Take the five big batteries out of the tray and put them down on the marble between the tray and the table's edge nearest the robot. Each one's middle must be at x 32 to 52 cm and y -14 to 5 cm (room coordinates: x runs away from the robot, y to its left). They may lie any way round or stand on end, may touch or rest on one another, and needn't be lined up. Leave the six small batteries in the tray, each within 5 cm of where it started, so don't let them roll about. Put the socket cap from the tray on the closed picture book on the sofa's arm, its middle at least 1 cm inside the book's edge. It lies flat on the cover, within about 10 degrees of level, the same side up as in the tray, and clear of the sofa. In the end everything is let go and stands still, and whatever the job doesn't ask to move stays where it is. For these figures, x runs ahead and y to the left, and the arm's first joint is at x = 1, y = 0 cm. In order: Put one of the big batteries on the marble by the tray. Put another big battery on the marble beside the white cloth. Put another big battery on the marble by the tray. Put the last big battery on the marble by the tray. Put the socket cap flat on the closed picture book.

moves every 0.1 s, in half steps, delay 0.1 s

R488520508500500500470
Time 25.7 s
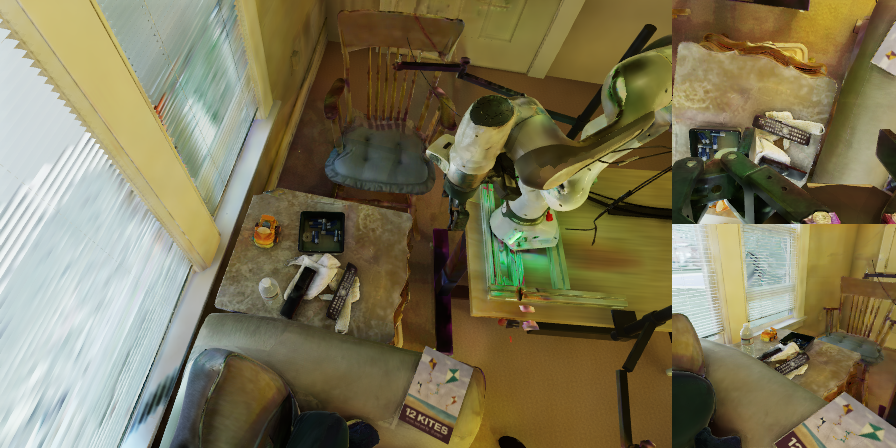C562 R566731377501600498502498400088e678668419

R479540518500500500470
R466562529500502500474
R458578538500500500484
R452584544502500499495
R462562537
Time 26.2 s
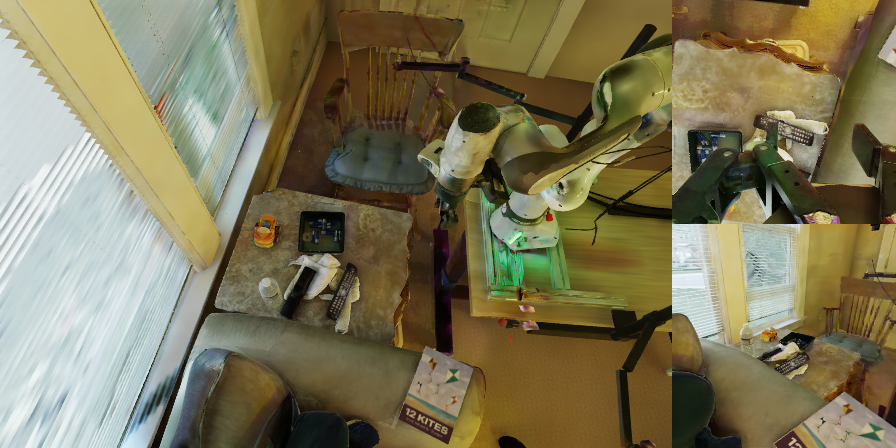C562 R562740379501600498500498400058e676667419

R462560537
R460562537
R456570543
R466556537
R465560538
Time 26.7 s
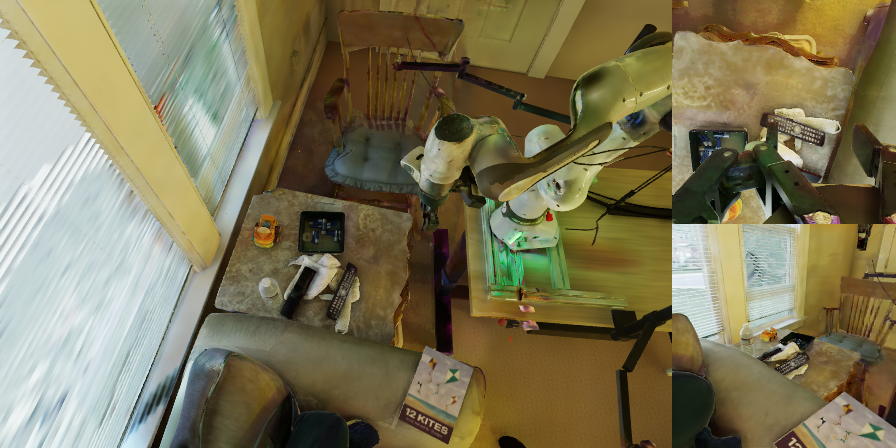C562 R556752385501600498499498400058e669665418

R460564537503498501500
R455572541
R464558536
R462562537
R458564538503498501500
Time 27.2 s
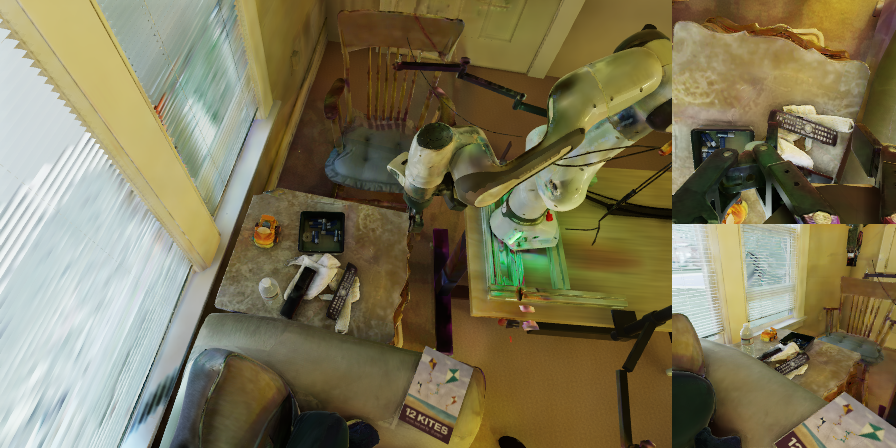C562 R550764390501600498499498400058e661663417

R455572541
R464560536
R464562536502498499500
R460566537
R455574541
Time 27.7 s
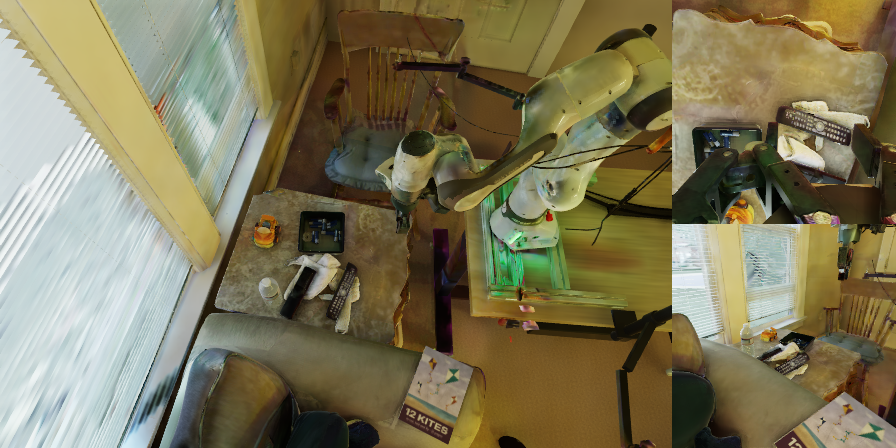C562 R543776395501600499498499400058e650662417

R464560536
R462564537500498500500
R458566538
R451572541503498501500
R459558535
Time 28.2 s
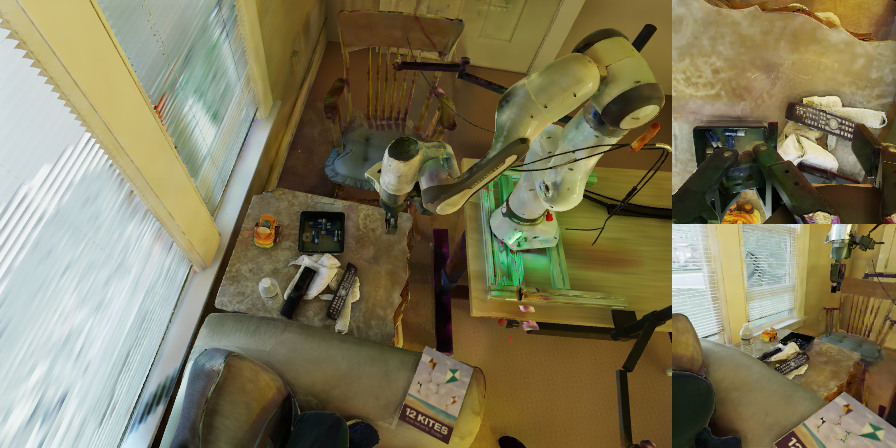C562 R537788400500600498497498400058e638662417

R457562534
R451564534502498499500
R446570538
R452556532
R451562534
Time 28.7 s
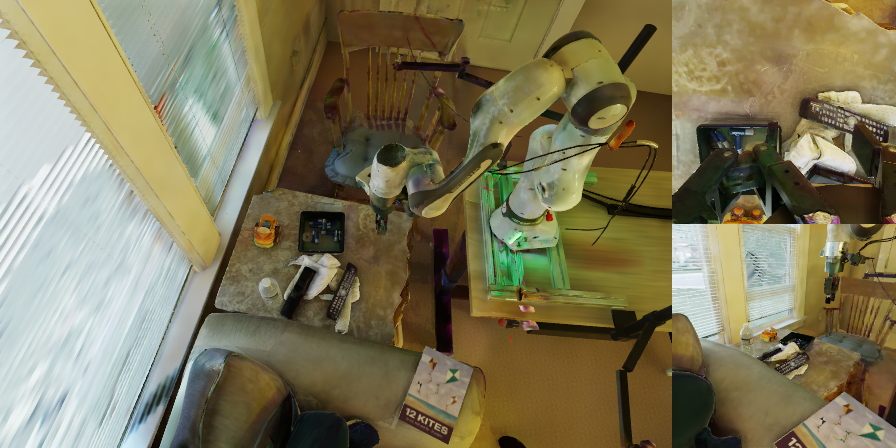C562 R531800406500600499496499400058e625664419

R449566535500498500500
R444574539
R452560534
R451564534502498499500
R447568536
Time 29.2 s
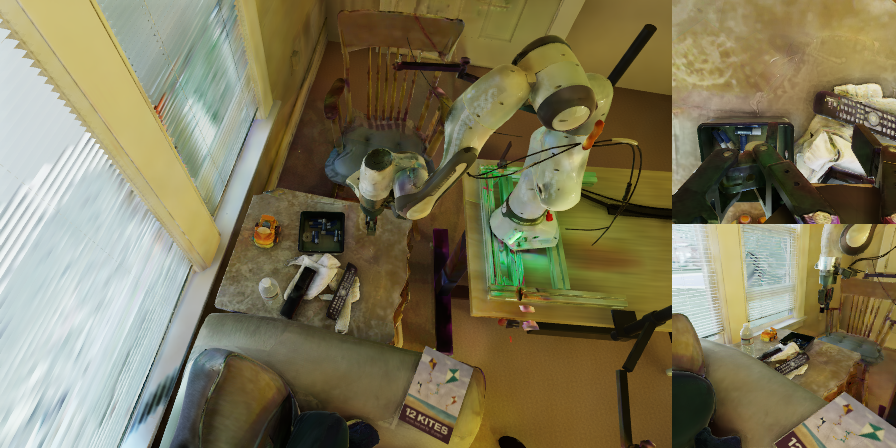C562 R525812411500600499495499400058e612669421

R444574539
R452560532
R451566534
R447568536500500500500
R442576539
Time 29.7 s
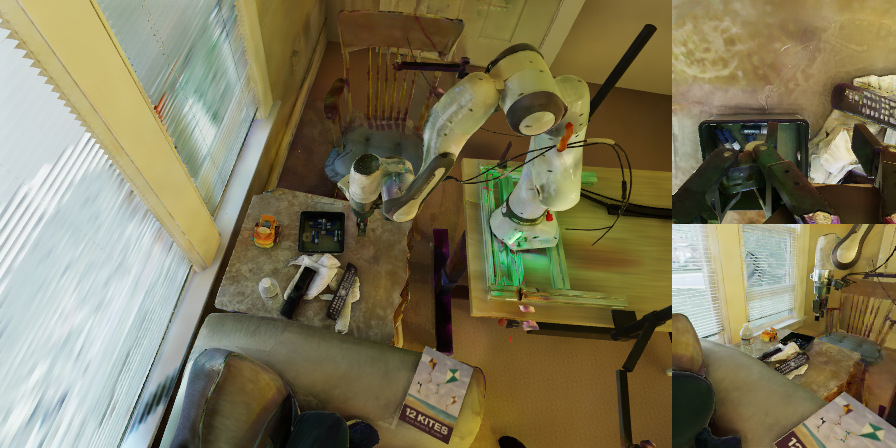C562 R519824416501600499495499400058e600676424

R451562534
R449568537
R447570537
R444578539
R452564534
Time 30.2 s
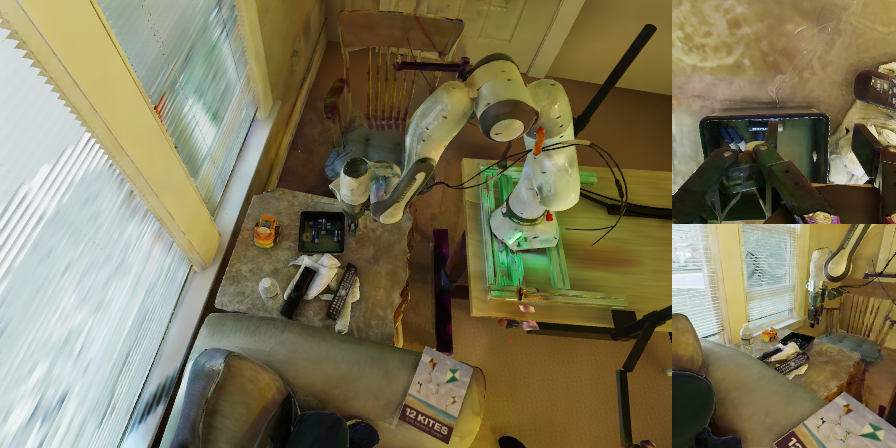C562 R512836421501600499493499400058e589685426

R451568534
R449570537503498501500
R446570538
R451564534
R454558531
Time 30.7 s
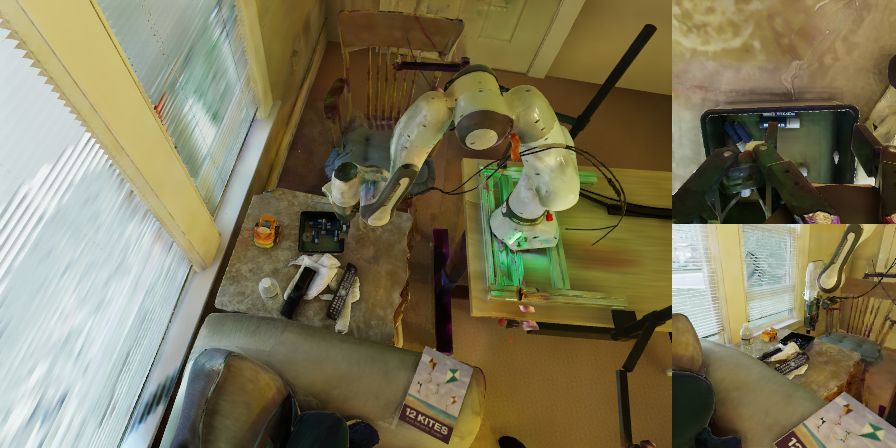C562 R506848426501600499492499400058e581695428

R459548527
R464540525
R468532524
R473526520
R475522519
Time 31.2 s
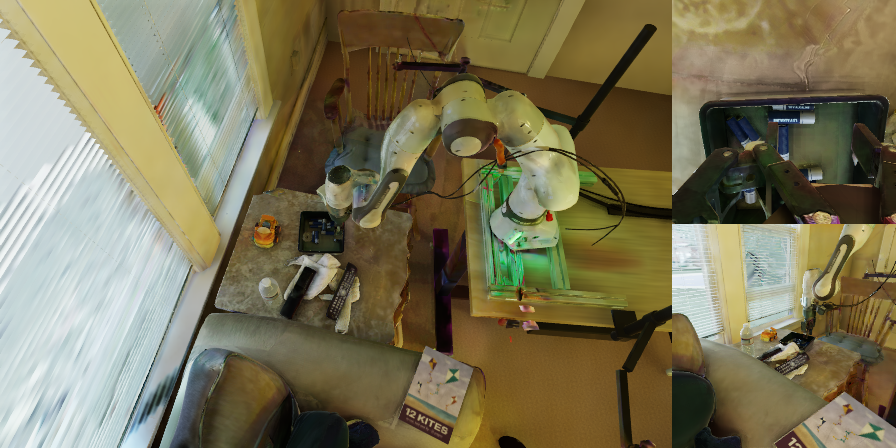C562 R502856429501600499492499400058e576702430

R477520519
R479520518
R479520518
R483516517
R484510514
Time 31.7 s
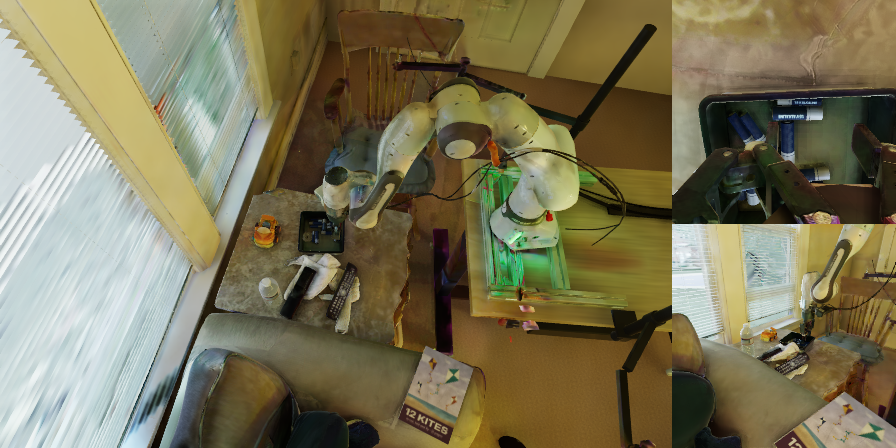C562 R499859431501600499492499400058e574706431

R488506513
R489502512
R491502512
R491500512
R493502511
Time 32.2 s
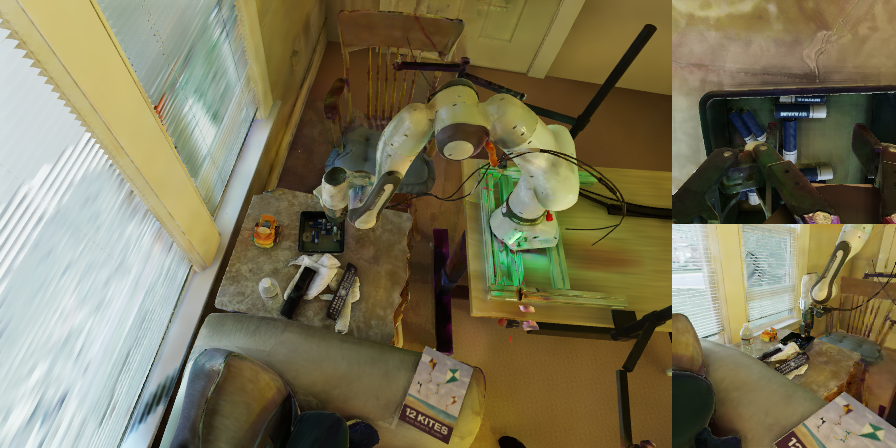C562 R498860431500600499493499400058e573707431

R496502506
hold
hold
hold
hold
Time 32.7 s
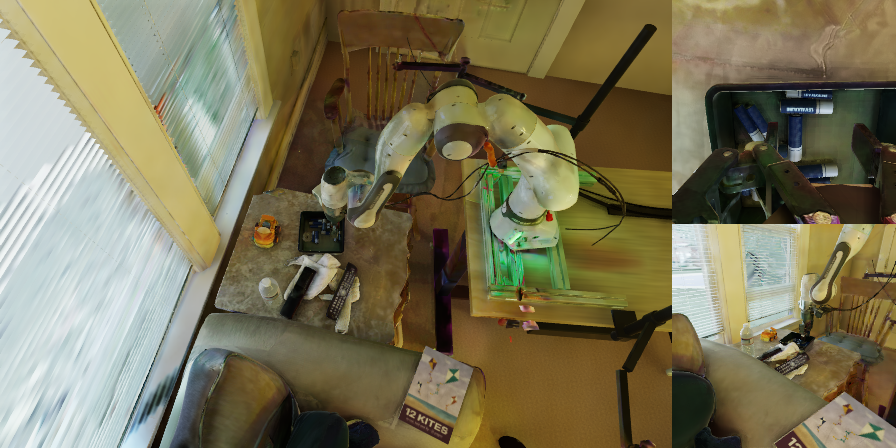C562 R497860433500600500494500400058e573708431

hold
R497516499
R496534499500502500500
R497552499
R501566497500504500500
R502556499
R502542499
R497522499
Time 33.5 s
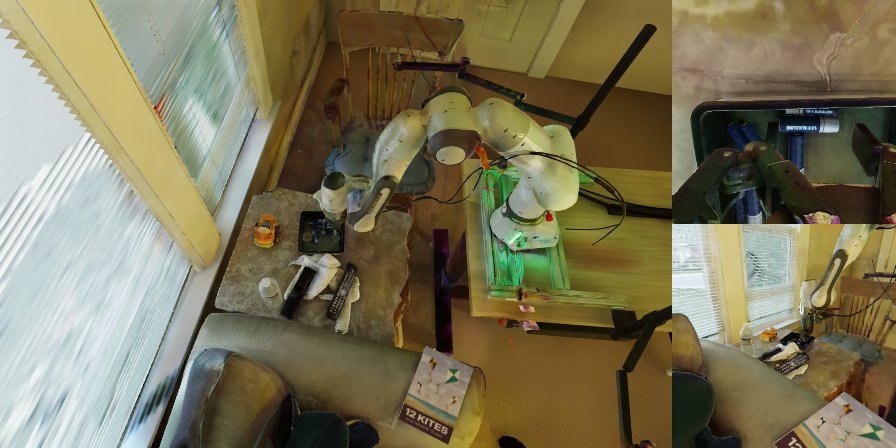C562 R499869432502600499494499400058e570714432

R496508499
R494500500
R494498500
R494498500
R496498499
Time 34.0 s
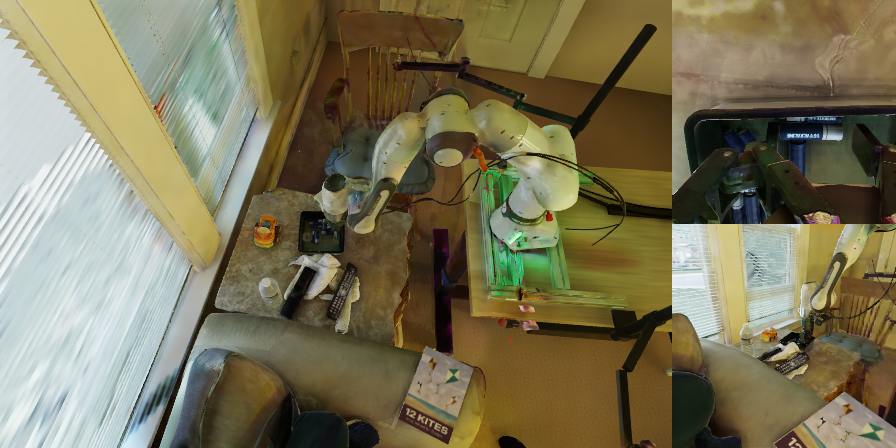C562 R499871432501600499494499400058e570716432

R497508499
R499516498
R501522497
R499526498
R497522499
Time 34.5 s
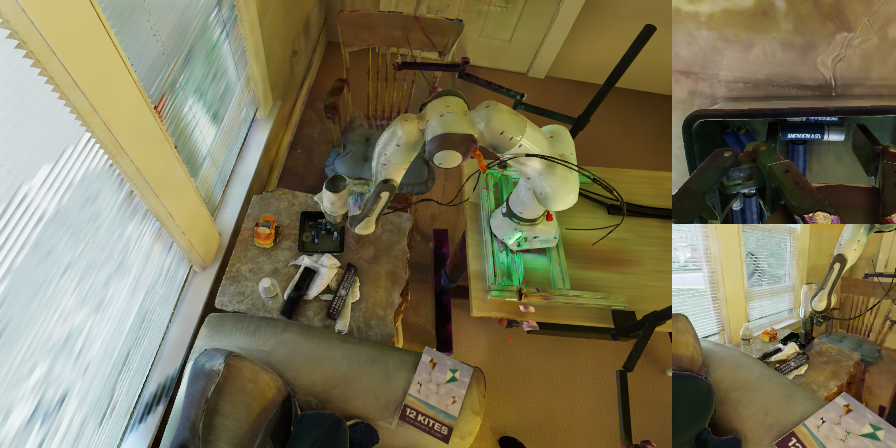C562 R499872432500600500494500400058e569716431

R496518499
R496512499
R496508499
R497504497
R497502497
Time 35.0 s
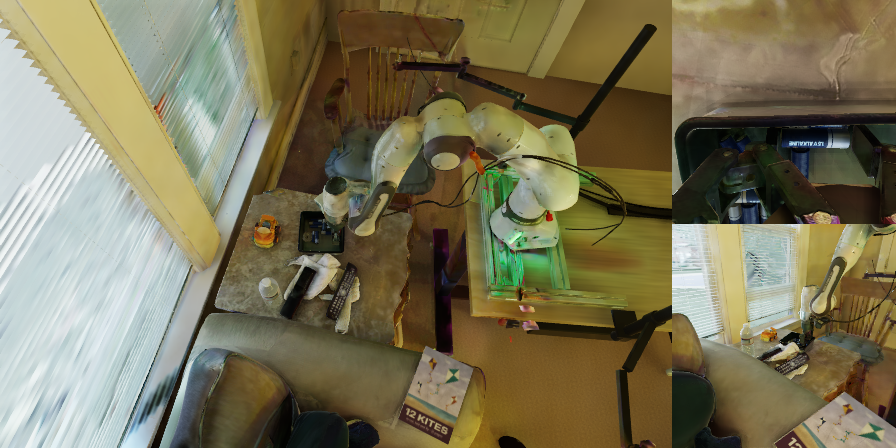C562 R499874433500600500494500400058e569719431

R497502497500504500460
R497502499500504500460
R497502499500504500460
R500504500500502500460
R502502499500502500460
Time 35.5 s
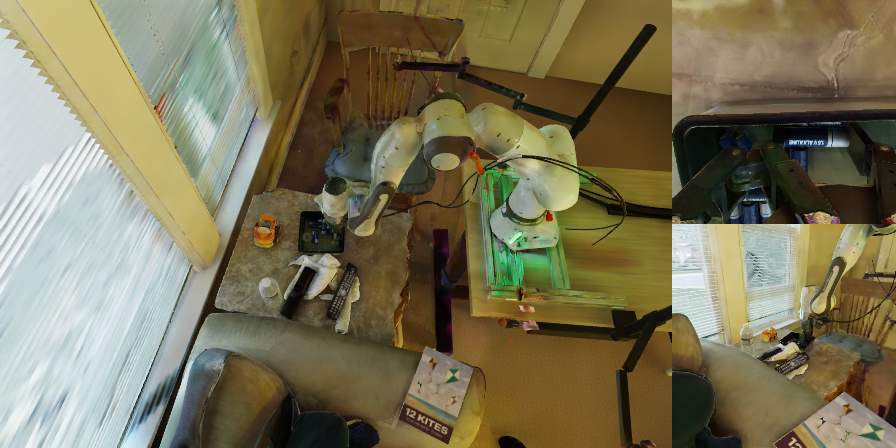C562 R498874432500600500493500400050e569719431

R502502499500500500460
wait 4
R508496499
R515488499
R518474498
R523458498
R527432497
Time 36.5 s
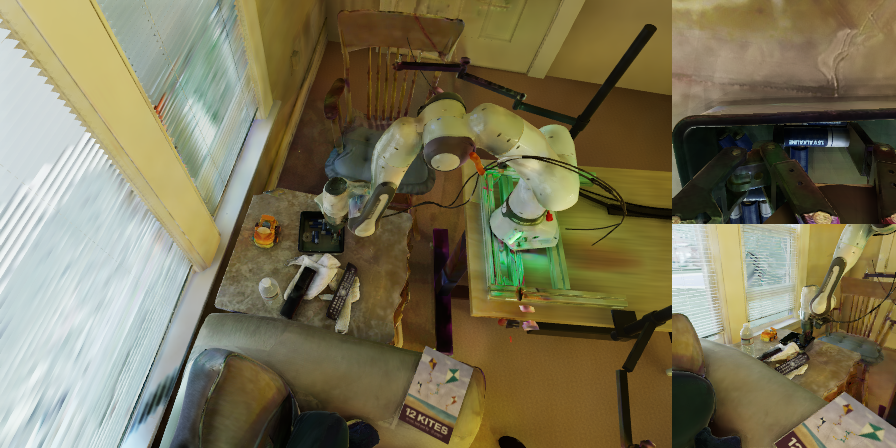C562 R498874432500600500492500400050e569718431

R531408498
R529376498
R529352498
R531376498
R535410496500502494490
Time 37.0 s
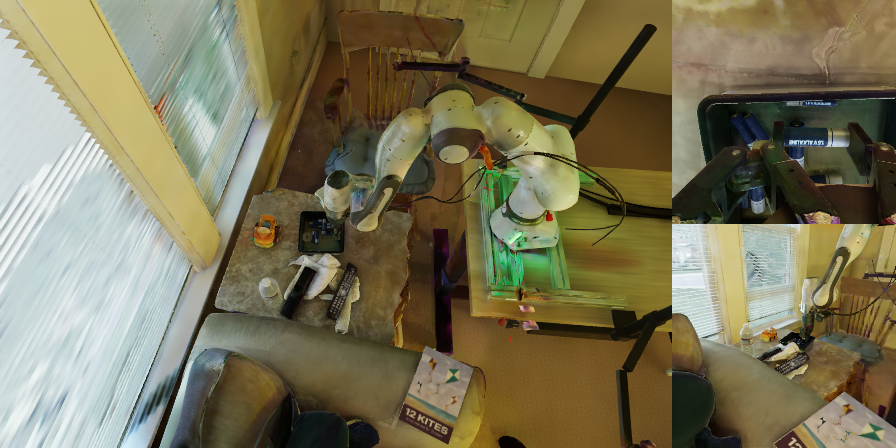C562 R498860433497600501493500400050e572709431

R536444494498500494490
R535470492498500494490
R531480491498500494490
R525480493
R519476493
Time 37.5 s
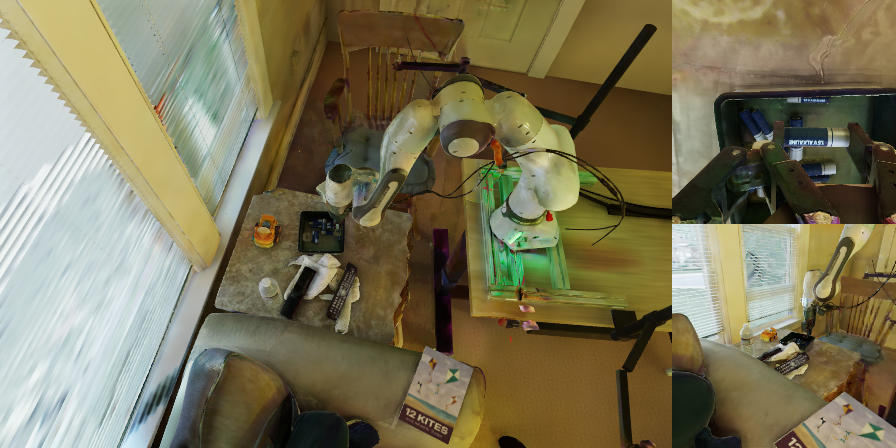C562 R501856433499600501492501400050e575703430

R511478496
R508482497
R504492499
hold
R499506503
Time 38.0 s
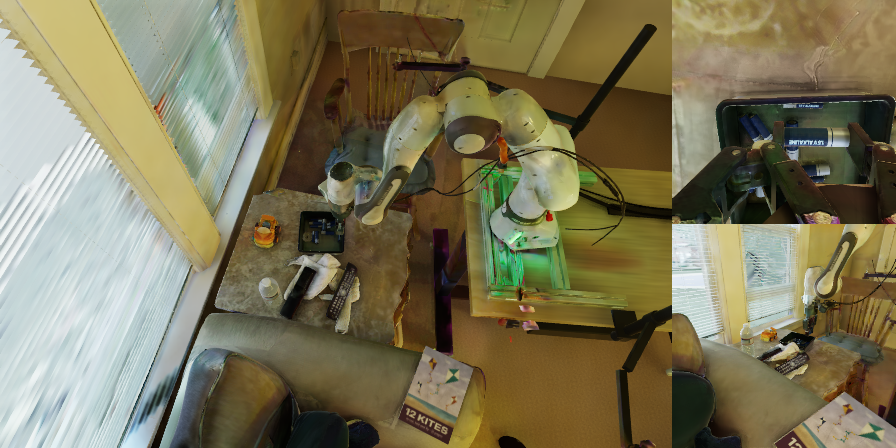C562 R503852432500600500492500400050e577700430

R497508503
R494506502
R494506502
R494506500
R494506500
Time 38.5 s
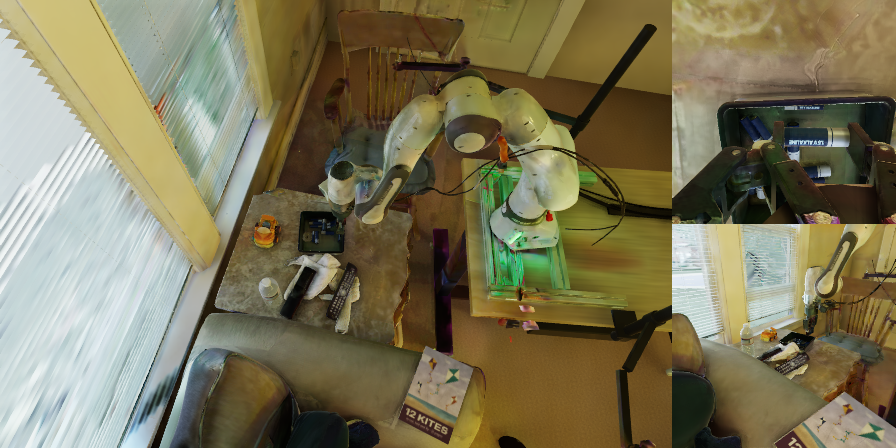C562 R503853432500600500492500400050e577699430

R494506500
R494506500
R494506500
R494506500
R494504500
R494502502
R496500501
hold
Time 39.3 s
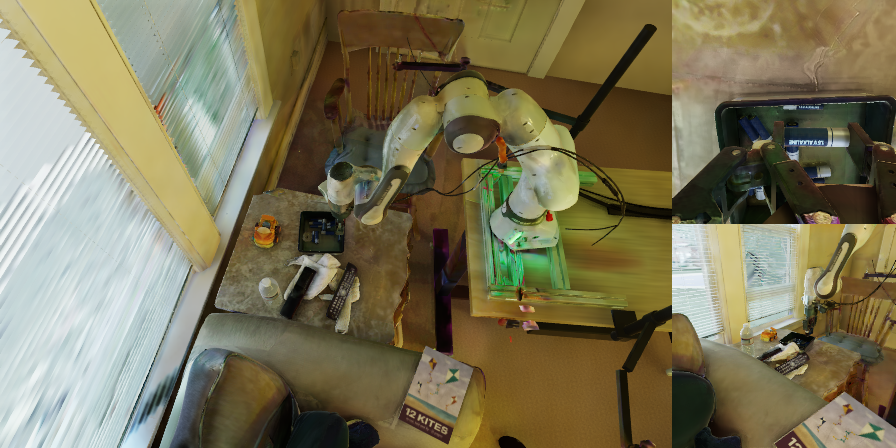C562 R503853432500600500492500400050e577700430

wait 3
R523500505
R544500510
R573502515
R596500521
R608494524
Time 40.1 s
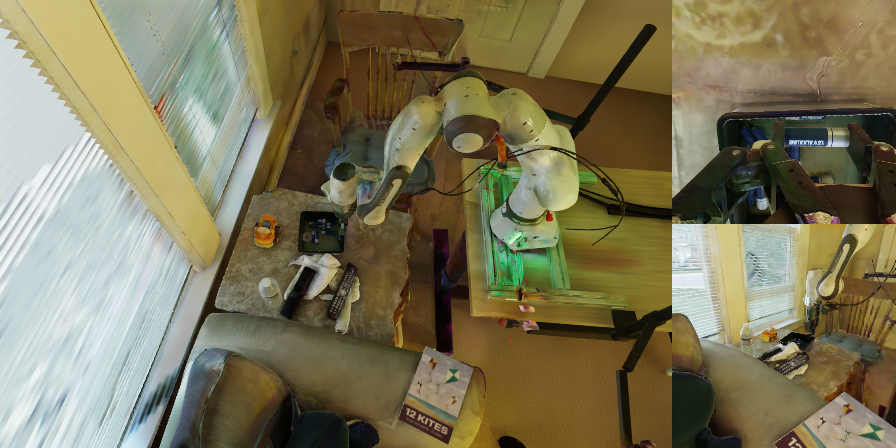C562 R507855433501600499492499400050e577700431

R610498525
R610504523
R605510521
R586532516
R567550515
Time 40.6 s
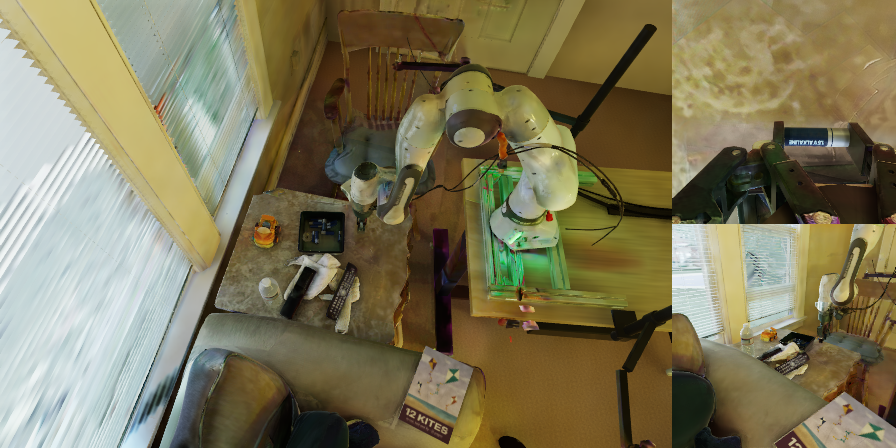C562 R523860436501600499492499400050e578699433

R544548510
R524558508
R513562508
R503554508
R497546510
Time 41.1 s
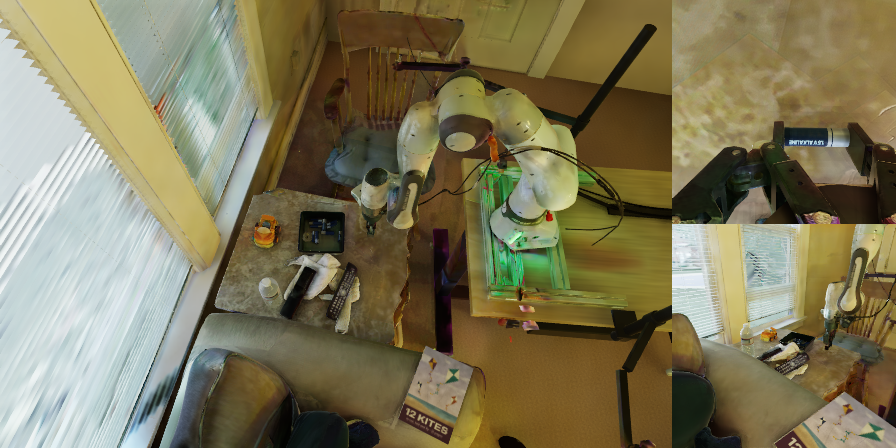C562 R531870437501600499491499400050e576704434

R494534508
R494524508
R494514508
R494506508
R496502508
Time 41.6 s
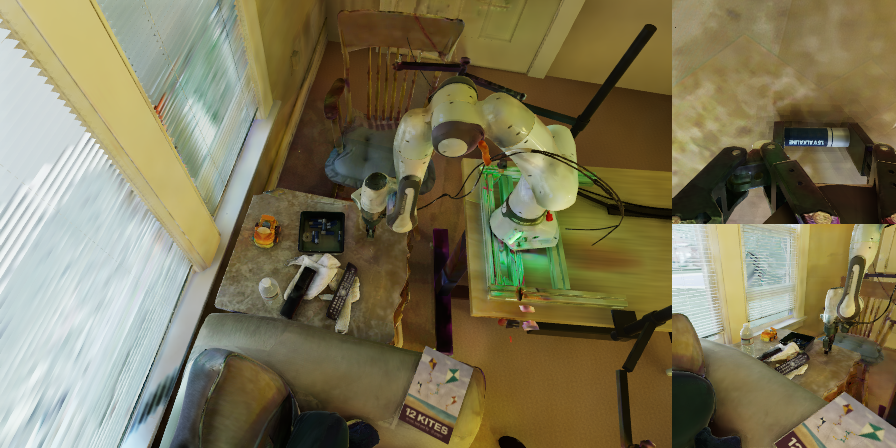C562 R531876437501600498491499400050e573709435

R497500510
R499498509503498501514
R501500508503498501511
R500500506503498501511
hold
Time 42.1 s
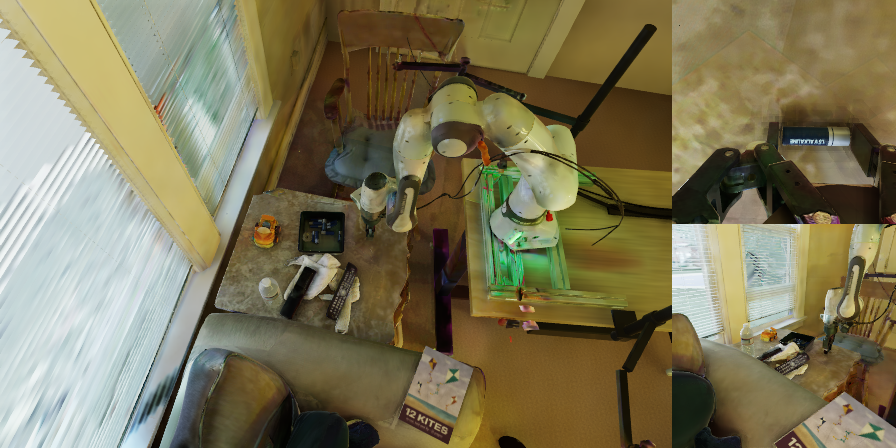C562 R530876437501600499492499400059e573710435

hold
hold
hold
hold
hold
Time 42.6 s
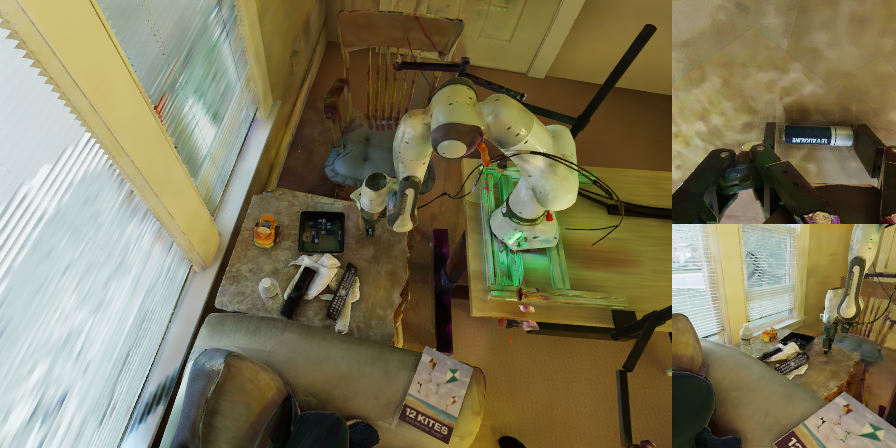C562 R530876438500600500493500400061e573710434

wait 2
R508480499
R516464498
R516424497
R514386497
R480374497
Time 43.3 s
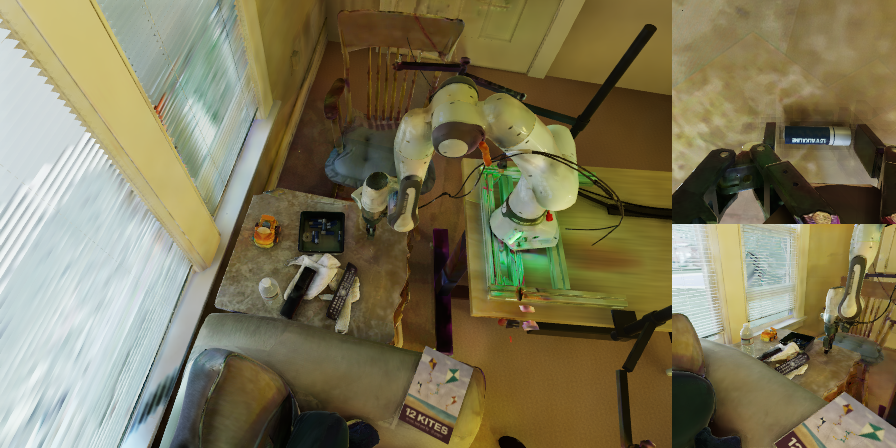C562 R530873438499600500493500400061e574708434

R453376493499498498500
R432412488
R421450485498496494500
R421484487498498494500
R414506490498498494500
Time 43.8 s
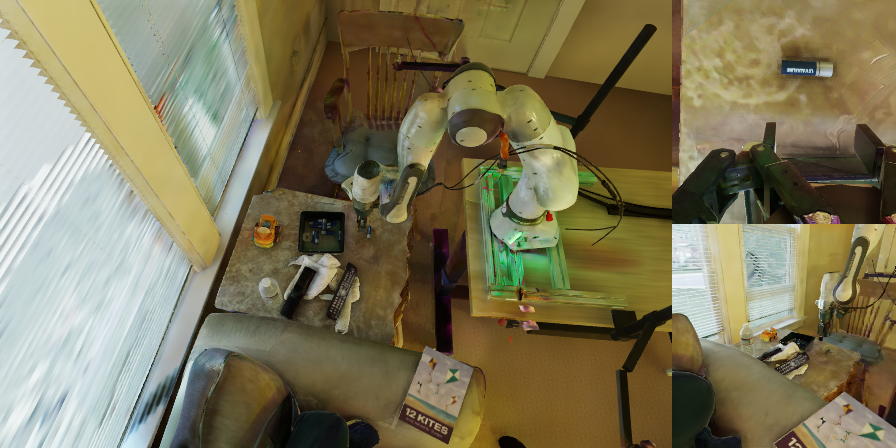C562 R520857437498600501494501400061e579697433

R414516490
R418522489
R432522488
R443520488
R452516489496500495500
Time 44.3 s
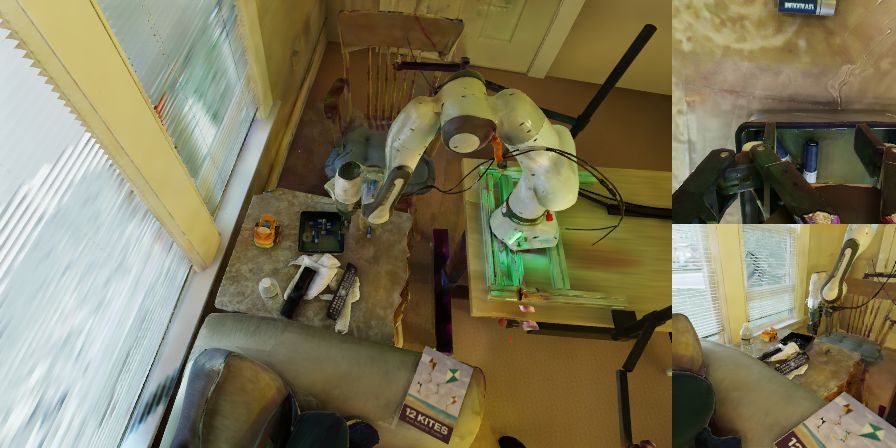C562 R506858437498600501495501400061e576702432

R458512489496500495500
R463508490496500495500
R469506490
R473506488
R475506488
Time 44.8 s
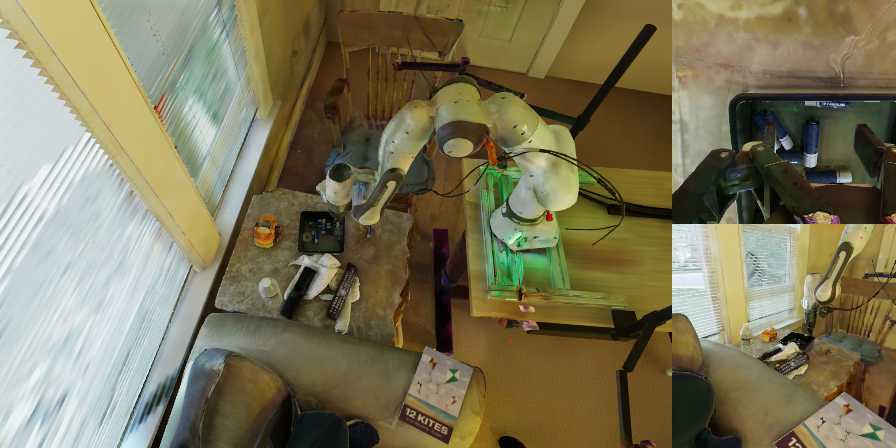C562 R500860437498600502496502400061e574706432

R475506490
R479506488496500495500
R486504490496500495500
R490502489496500495500
R494502489496500495500
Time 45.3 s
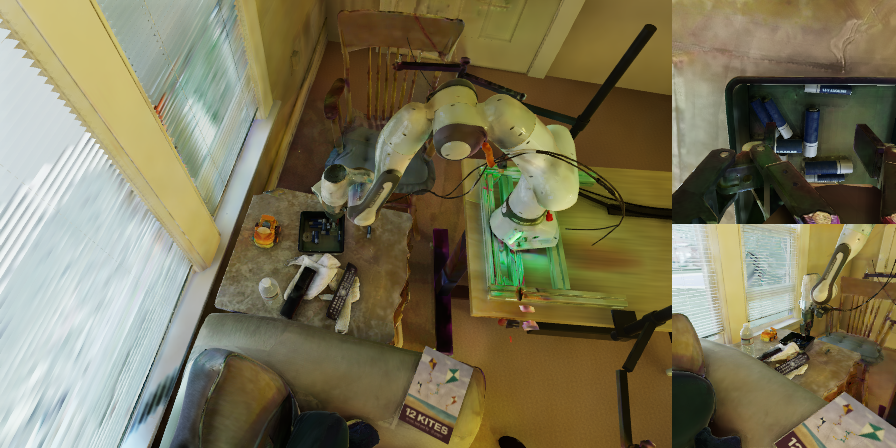C562 R496861437498600502496502400061e573708432

R497500491496500495500
R497500491496500495500
R499500490496500495500
R497500491
R498500494
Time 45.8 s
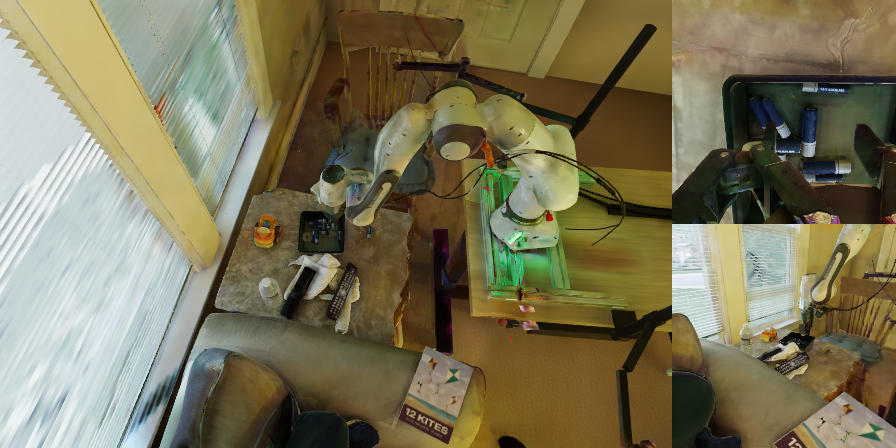C562 R496861436500600502496502400061e572709432

hold
hold
hold
hold
hold
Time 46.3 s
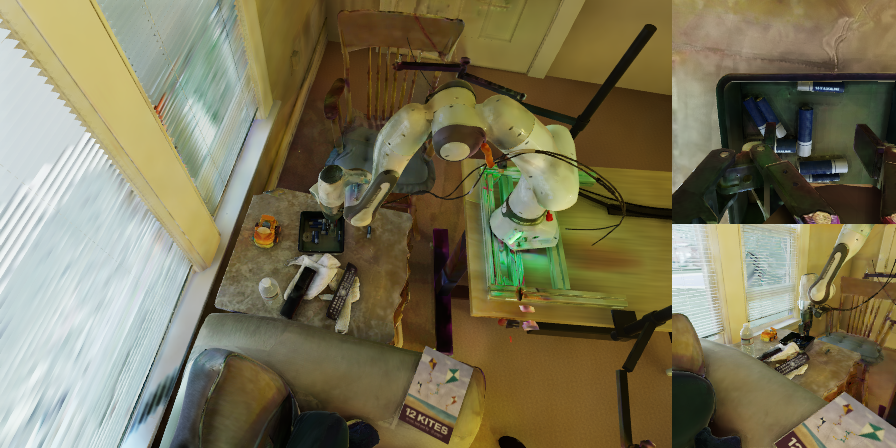C562 R496861435501600500495501400061e572709432

hold
hold
hold
hold
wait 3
R496516499500500500461
